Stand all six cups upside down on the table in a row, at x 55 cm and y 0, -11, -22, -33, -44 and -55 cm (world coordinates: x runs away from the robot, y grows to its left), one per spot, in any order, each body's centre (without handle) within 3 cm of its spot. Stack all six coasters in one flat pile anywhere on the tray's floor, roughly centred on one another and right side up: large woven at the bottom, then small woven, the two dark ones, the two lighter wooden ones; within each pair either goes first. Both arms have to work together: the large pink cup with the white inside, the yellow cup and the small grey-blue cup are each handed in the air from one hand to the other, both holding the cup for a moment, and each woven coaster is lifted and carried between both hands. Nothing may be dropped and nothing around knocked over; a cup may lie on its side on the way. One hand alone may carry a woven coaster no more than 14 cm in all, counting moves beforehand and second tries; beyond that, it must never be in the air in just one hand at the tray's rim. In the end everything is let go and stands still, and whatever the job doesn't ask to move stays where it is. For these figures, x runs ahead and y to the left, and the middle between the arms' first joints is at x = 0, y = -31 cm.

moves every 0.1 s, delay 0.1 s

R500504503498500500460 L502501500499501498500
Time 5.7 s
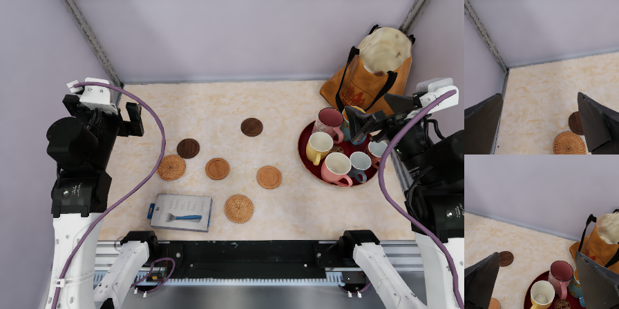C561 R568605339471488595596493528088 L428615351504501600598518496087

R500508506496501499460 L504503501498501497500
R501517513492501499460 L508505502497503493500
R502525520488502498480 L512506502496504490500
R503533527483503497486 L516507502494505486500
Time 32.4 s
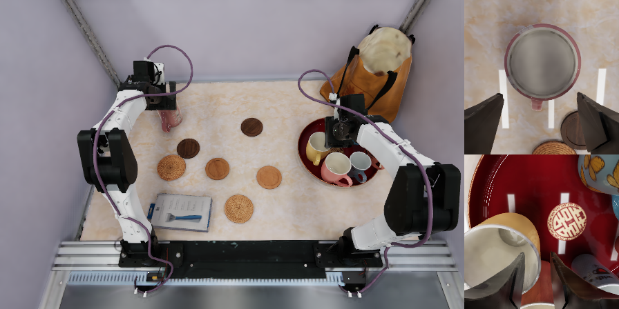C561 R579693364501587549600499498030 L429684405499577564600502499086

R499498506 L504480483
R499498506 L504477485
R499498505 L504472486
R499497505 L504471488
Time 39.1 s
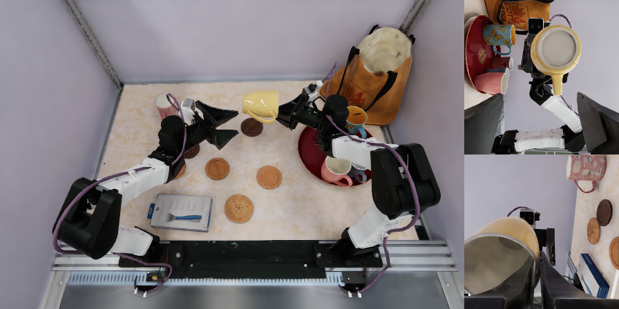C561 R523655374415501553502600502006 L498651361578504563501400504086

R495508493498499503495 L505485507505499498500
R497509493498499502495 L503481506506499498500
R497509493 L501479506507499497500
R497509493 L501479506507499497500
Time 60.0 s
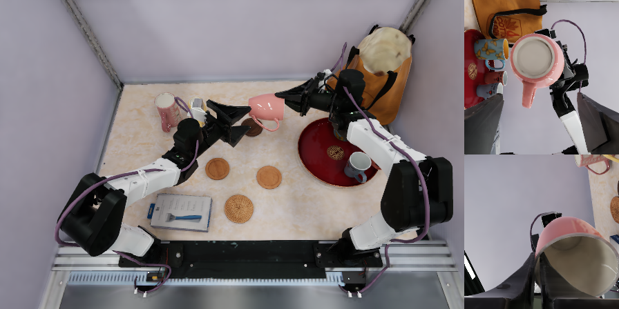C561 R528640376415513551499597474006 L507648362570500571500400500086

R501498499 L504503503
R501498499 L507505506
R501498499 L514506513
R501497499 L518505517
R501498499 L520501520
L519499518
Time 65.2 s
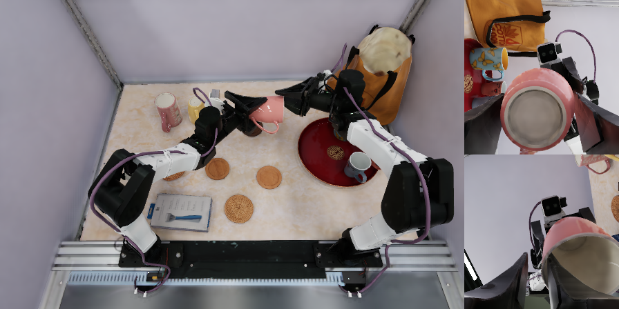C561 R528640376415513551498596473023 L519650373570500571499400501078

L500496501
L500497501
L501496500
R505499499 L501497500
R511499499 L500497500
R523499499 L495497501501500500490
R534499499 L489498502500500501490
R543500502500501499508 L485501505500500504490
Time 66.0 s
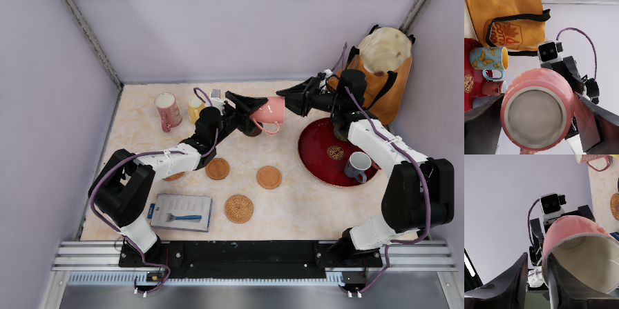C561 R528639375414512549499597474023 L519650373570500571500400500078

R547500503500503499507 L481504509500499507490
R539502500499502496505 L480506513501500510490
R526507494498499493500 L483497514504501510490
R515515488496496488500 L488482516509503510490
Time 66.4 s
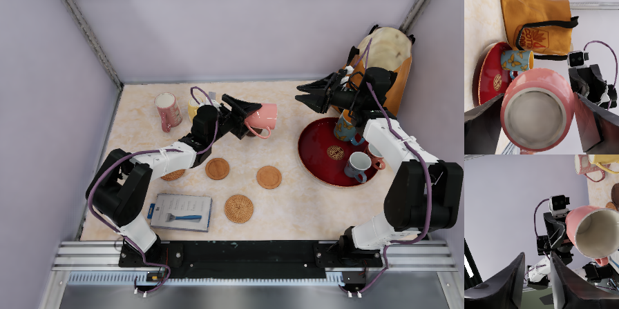C561 R544638377416510553499598480029 L513662376568517571517402507078

R513524484494496485500 L490473520512505511490
R518532481493496480500 L491467526514505512490
R525538478492497477500 L491468531515505513490
R527541475492497474500 L491476531513505515490
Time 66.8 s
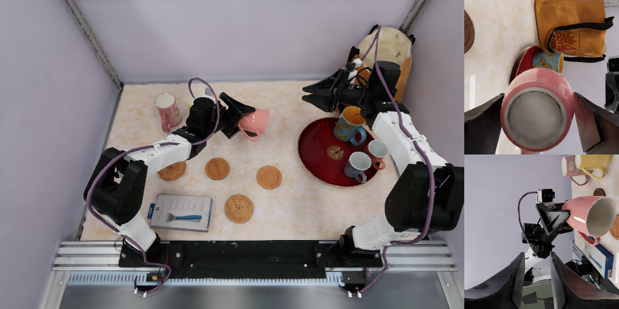C561 R548638375417519552514598486029 L507667380565532569538408507078

R528546473491497472500 L491484531512505517490
R528550471489498471500 L491487531511505518490
R529552470488498470500 L490486532512504518490
R530552469488497470500 L490484534512503518490
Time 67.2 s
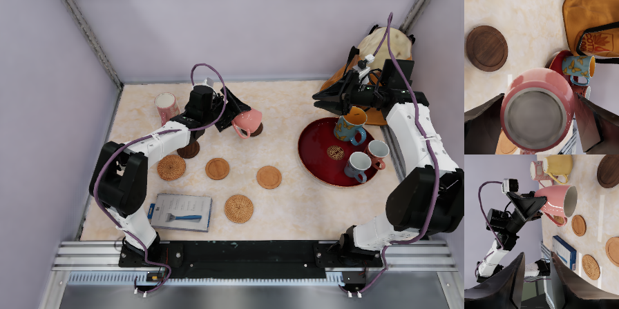C561 R556643372424536553538592492029 L502673386559547566561421502078

R530550468488497470500 L488484537513502518490
R531548467489497470500 L487484539513502518490
R531547467489497470500 L486486541513501519490
R532543465490497470500 L486487541513500519490
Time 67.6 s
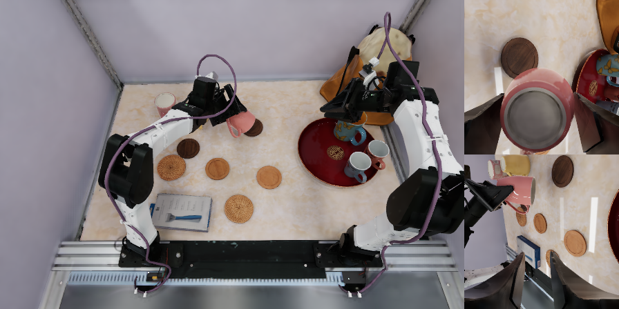C561 R564652368436555553562578493029 L498678391550559563579439496078

R533540464491497470500 L486487542513500520490
R533538462492497470500 L486488542513500520490
R533541460490497470500 L485487543514500520490
R533546459488498470500 L485487543514499519490
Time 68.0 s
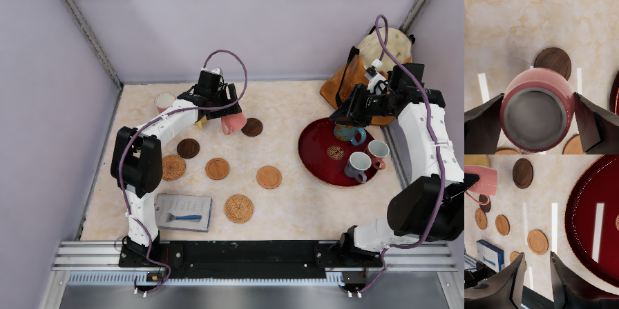C561 R572657366451567556579561497029 L493684397537568563591459491078

R534547459488498470500 L485487542514499518490
R534547460488498471500 L488485542514498515490
R534544462489498471500 L489484540514498513490
R532539467491498473500 L492488538514498510490
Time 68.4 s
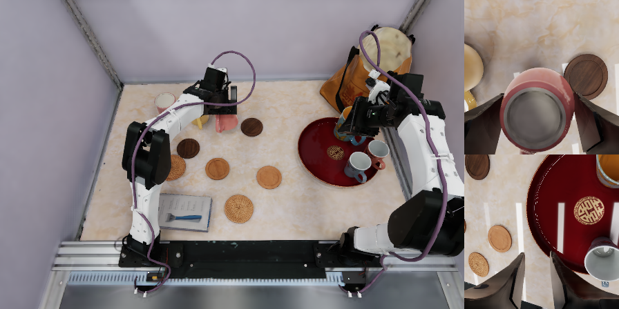C561 R581665359472578556594535498029 L487690403522575562598485484078

R530537469491498475500 L494492536514497508490
R526537471491498478500 L498495533513497504490
R523538472490499480500 L502495532514496500490
R518540474490499485500 L506488531515496496490
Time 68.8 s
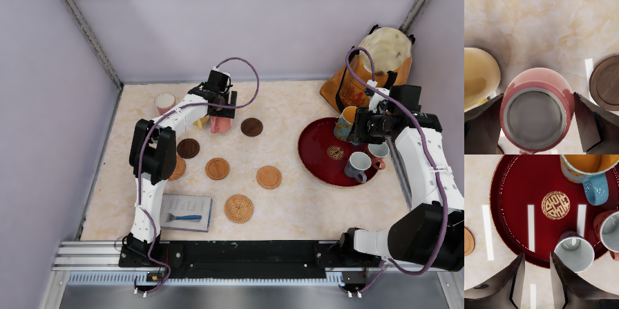C561 R589671355490581558599513499029 L483697406512578562598500481078

R513539477489499489500 L507485530515495494490
R508537479489499492500 L508486527513495493490
R505530480489499494500 L508486525512495493490
R503529479489500496500 L507489523511495493490
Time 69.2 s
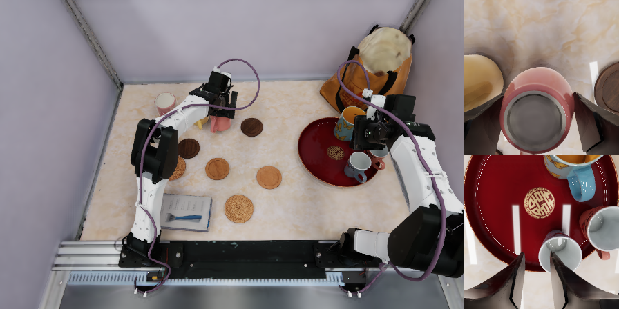C561 R593677354497581558600504499029 L483698408511576564598502480078

R501528479489499497500 L507492523511495493490
R500527478488499498500 L507493522511495493490
R500525477488499498500 L507495521510495493490
R499522477488499499500 L507498520509495493490
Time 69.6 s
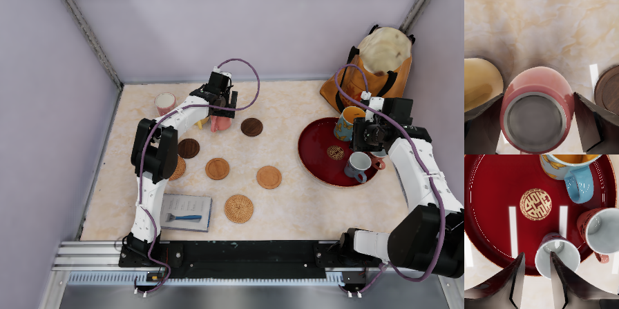C561 R594679354499581559600502499029 L483698409512575565598502480078

R499522477487500499500 L506498518509495493490
R499522476487500499500 L506499518508495493490
R499523476487500499500 L506501517508495493490
R498521476487500499500 L506501515507495493490
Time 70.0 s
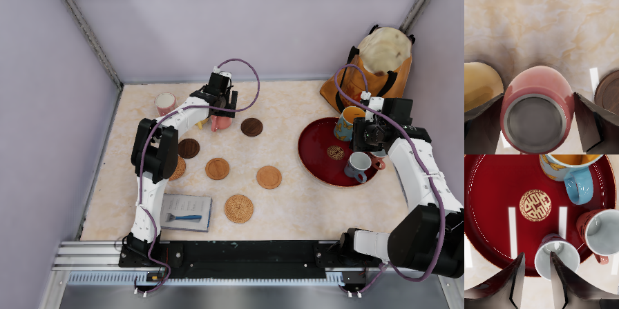C561 R594679355499580559600502500029 L483699410512573567598502481078

R498517479489499500500 L506501515506495493490
R498511485491499500500 L506501513505495494490
R498507489494500501500 L506501513505496494490
R498505493496500501500 L506501513505496494490
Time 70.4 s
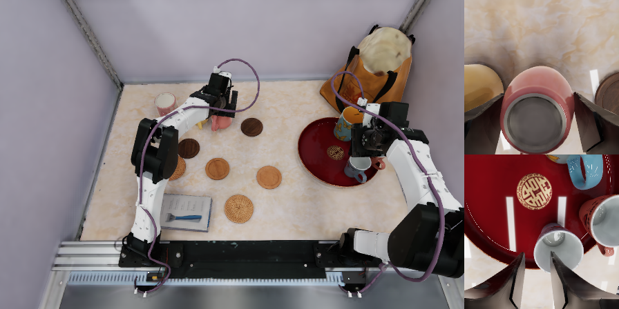C561 R593683350500585553600500500029 L484699411512572568598502481078

R499503497 L505501513505495494490
R499502499 L505501512505496494490
L505501510504496494490
L504501507502497495490
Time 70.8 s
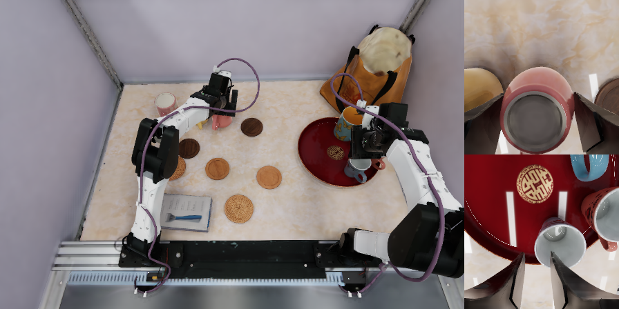C561 R593684348499586550600501500029 L484699413511570571599502483078

L503502503501498496490
L502502500
L502502499
L501503498
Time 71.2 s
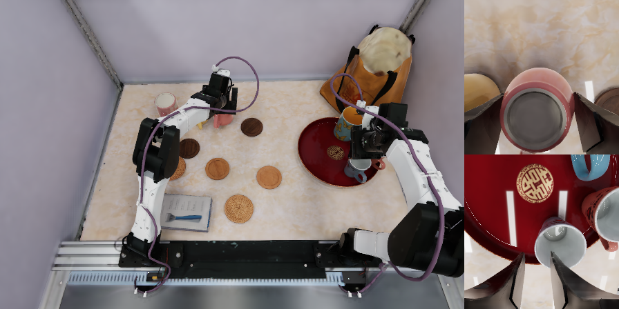C561 R593684348499587550600501500029 L484698414511567573599499486078

L501503497
L501503497
R499504501 L501503497498502500514
R497508501 L501503497498502500510
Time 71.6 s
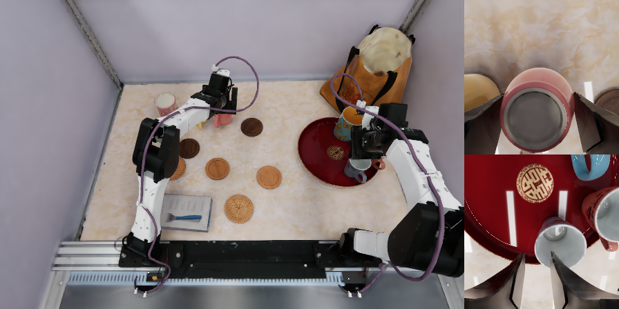C561 R593684348499587550600501500029 L484698415511567573599499486078

R497516502 L501503497498502500510
R497520504 L499499498
R499521506 L497487497
R500519508503501500500 L496481494
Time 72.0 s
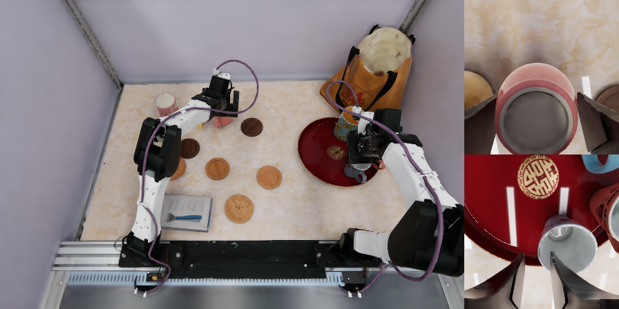C561 R592690346498588547600501501029 L485702413513570570599497485086

R501512510504501500500 L495473487
R501507511505501499500 L495461482503500501500
R501501510505501499500 L497445483505500500500
R501497508504501500500 L498435489508499499500
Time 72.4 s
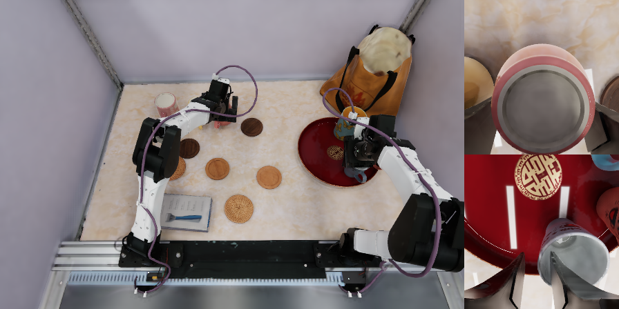C561 R592696346498588547600501501029 L483705408512574566599498485086

R501494507504501500500 L500438492508499498500
R501494506503501500500 L501453492506500499500
R501494506503501500500 L501464491504500500500
R501494506503502500500 L500469491503500501500
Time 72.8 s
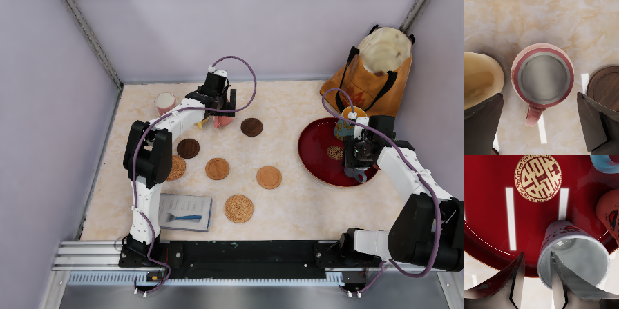C561 R592696347499588548600501501029 L483694407513571569599496485086

R501494506503502500500 L500468492504500501500
R501494506503502500500 L500464493505500500500
R501494506503501500500 L501462494506500500500
R501495505502501500471 L501461495506500500500
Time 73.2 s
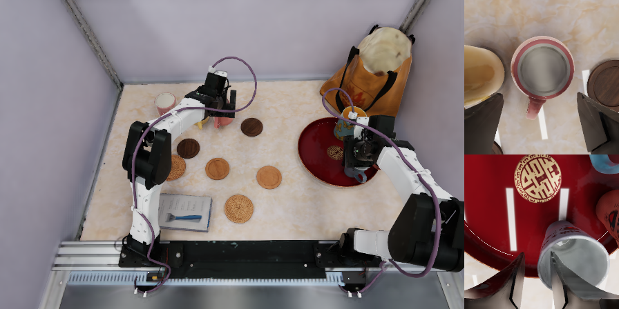C561 R592696347499588548600501501029 L482693405513572568599497485086

R501495504502500500471 L501462494506499500500
R501495504502500500482 L501465495505499500500
R499497502501500501494 L500466497506499500500
R499497502501500501494 L500467499506499500500
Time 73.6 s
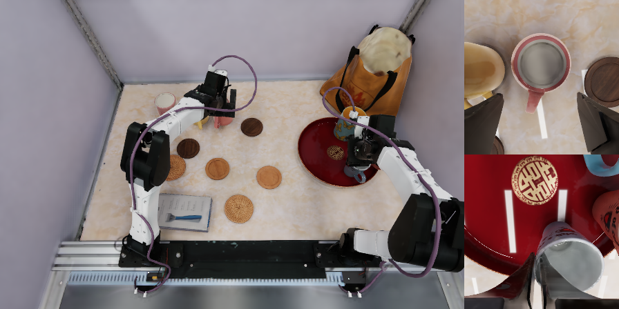C561 R593696348500587549600500500007 L483691404513572568599497485086

R499497502501500500494 L500467500507499500500
R499497502 L500467500507499500500
R499497502 L500466501507499500500
R499497502 L500469501507499500500
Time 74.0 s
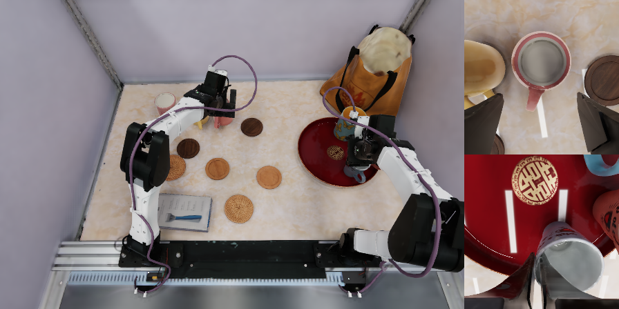C561 R592696348500587549600500499007 L482690403513572568599497485086

R499497502 L500477502505500500500
R500497502 L500489503
R500497502 L500499503
R500498501 L500503502
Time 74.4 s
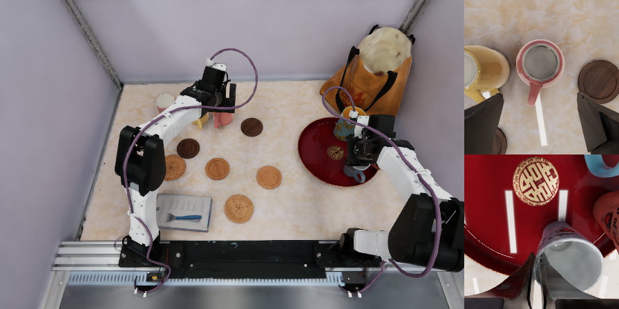C561 R592695348500587550600500499007 L483682403513569572599497485086

L501503502
L501504502
L501504502
L500505501
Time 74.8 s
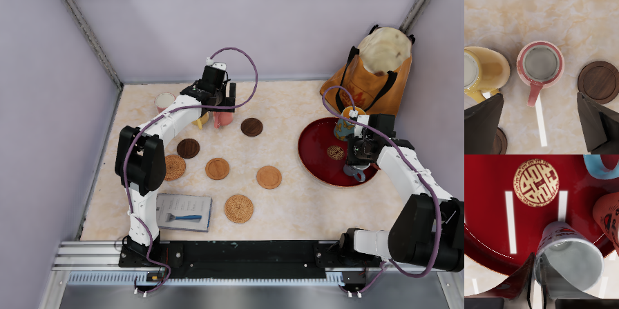C561 R592695348500587550600500500007 L483681403513568572599497485086

L500507501
L500507500
L500507500
L500507500
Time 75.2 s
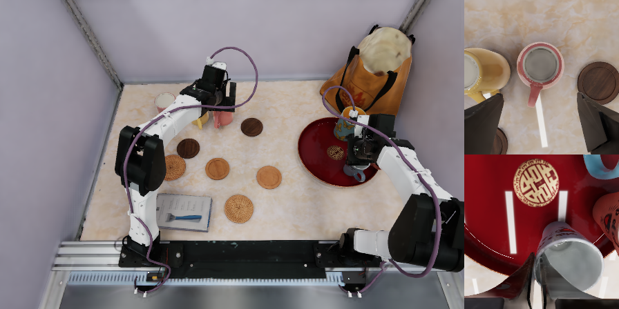C561 R592695348500587550600500500007 L483681404513568572599497485086

L500505500
L500503500
hold
hold
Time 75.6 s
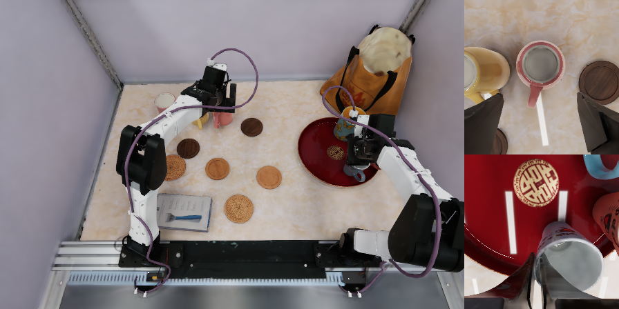C561 R592695348500587550600500500007 L483683404512569572599498485086

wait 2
R501495499 L502498498501499498500
R501489499 L503497495501498496500
R501476499 L506494491502497492500
R501464500 L508491486503495488500
R500458500 L513484478505493482500
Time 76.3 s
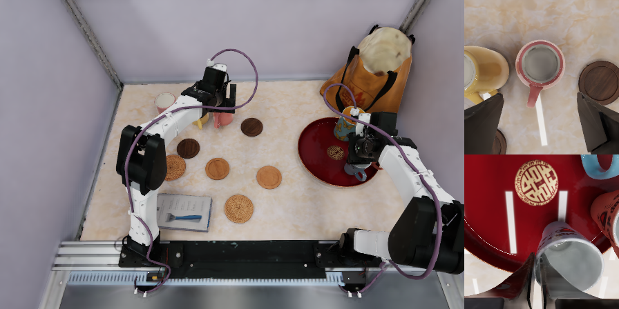C561 R592691349500586550600500500007 L483684403512569571599497486086

R499458497499500501494 L517470475509491477500
R493470495496500505494 L521458475512489472500
R488480494494500509494 L523454476514488469500
R479488497493501514494 L523457477513487468500
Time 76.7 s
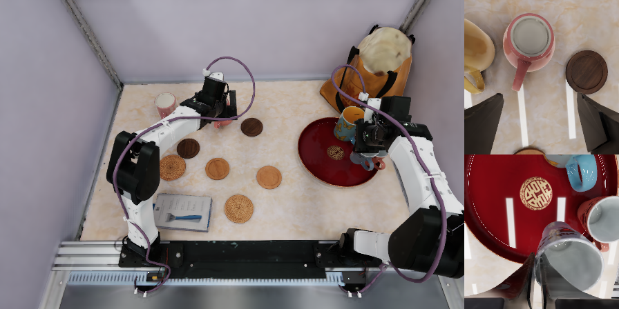C561 R592677351500584554600500499007 L486683394517566574598483493086

R472493501492501518494 L522462475512487468500
R465493506492501524494 L521464476511487468500
R459492508492501528494 L519464475511486468500
R456488510492502530494 L517462476512485467500
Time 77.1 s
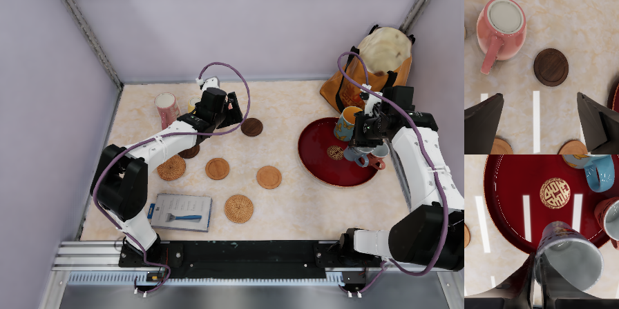C561 R586671353489585551599515497007 L493677386525555580591459500086

R453485510493502532494 L515462476512484467500
R451484511493502533494 L514462476512484467500
R451484510492502534494 L513462477511484467500
R451483511492502534494 L512462477511484467500
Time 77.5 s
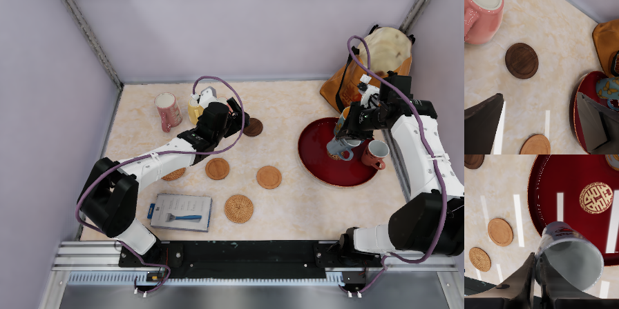C561 R575666357469581550592539494007 L499671377528542586578437505086

R451481512492502534494 L510463476511484467500
R451479513493502534494 L509464475511484467500
R451476516494502535494 L507465475510483467500
R452474518496502535494 L506465475510483467500
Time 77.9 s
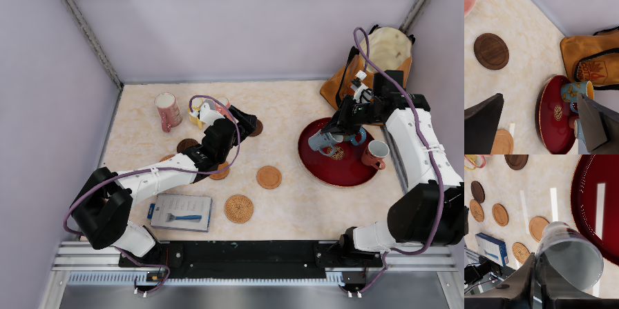C561 R563662360450573547578561487007 L505664368528528592559420507086

R452472519496502535494 L504465475509483466500
R453472519496502536494 L501467476509483467500
R453475518495501536494 L499468477509483468500
R454479517494501536494 L497471479508484470500
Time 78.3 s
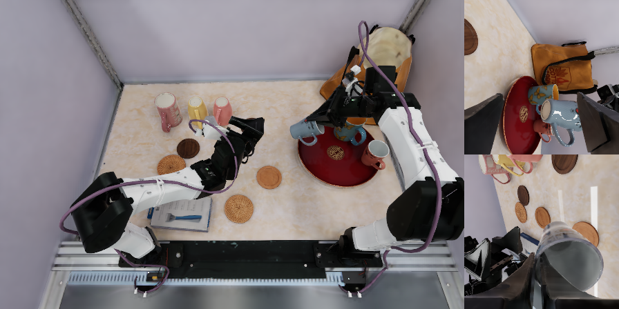C561 R551653365435557550557580484007 L511657360523515596536407506086

R455480516493500535494 L496476481507485473500
R467485512495499527494 L492486489504489481500
R471485512496499525494 L492494492503490485500
R475486511497499523494 L493500494501492488500
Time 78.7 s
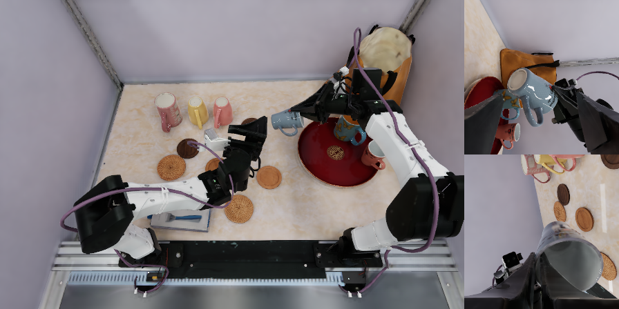C561 R539647370424540551534592479007 L514648354516503599513401501086

R478491508497498520494 L495503494501493490500
R479493507497497518494 L497505497500495492500
R482494506497497516494 L497504502500496494500
R484495506498498515494 L497504506500496495500
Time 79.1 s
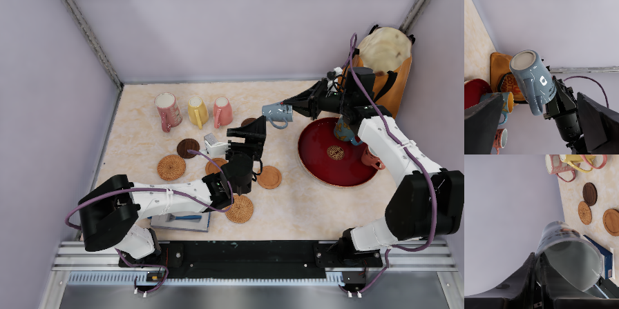C561 R533643373419527552518596477007 L514647353511501599505400500086

R487499503498497512494 L497503505501497495500
R489501502498497510494 L498500505501498496500
R491502503498497509494 L497497506501498496500
R490503503498497508494 L496497508501498496500
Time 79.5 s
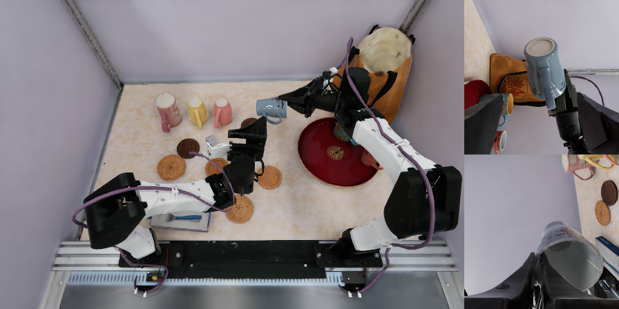C561 R530640374417519553508597476007 L514649354510500600503400500086

R491506502498497507494 L497497508500498497500
R491507501498497507494 L497497506500499497500
R492507501498498506494 L498497504500499497500
R494508501498498505494 L498499503
